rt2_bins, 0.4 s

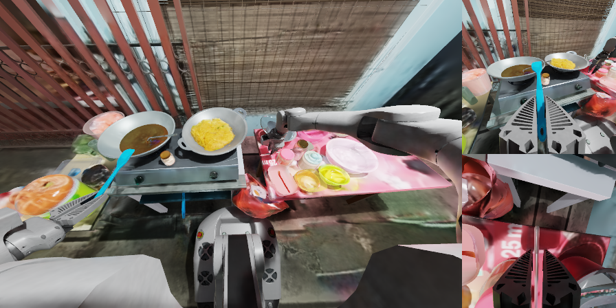R 591 -255 -82, 17 -5 -98, 97 18 16, 27. L 223 488 171, 83 -25 -50, -29 -96 0, 20. Base. Head 0 54. Camera 55 23 619, 60 -1 -80, -3 -100 -1

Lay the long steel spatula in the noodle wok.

0 128 129 121 128 129 128 197 128 128 128 128 128 128 222 128 128 128 128 128
